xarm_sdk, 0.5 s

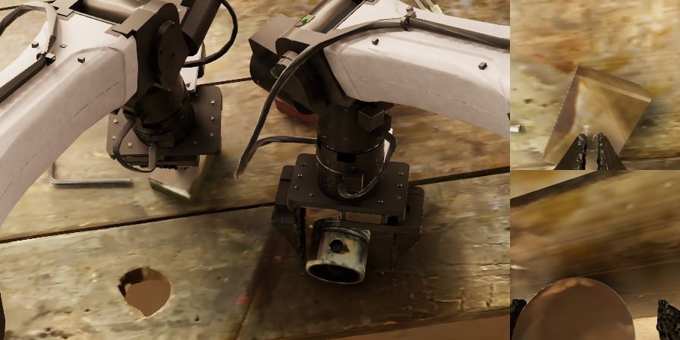R 260 -69 21, -39 9 -92, -34 -94 5, 85. L 384 73 40, 9 -1 -100, -19 -98 0, 10. Camera -2 6 761, 44 0 -90, -17 -98 -8
right.set_servo_cartesian([259.8, -69.1, 20.6, 177.0, 23.5, -20.9])
right.set_gripper_position(771)
left.set_servo_cartesian([384.1, 73.0, 39.6, -179.8, -5.2, -10.8])
left.set_gripper_position(93)

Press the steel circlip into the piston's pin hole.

right.set_servo_cartesian([231.9, -50.1, 74.3, 179.7, -1.5, -20.3])
right.set_gripper_position(781)
left.set_servo_cartesian([385.5, 72.4, 65.5, -179.8, -5.1, -10.8])
left.set_gripper_position(32)
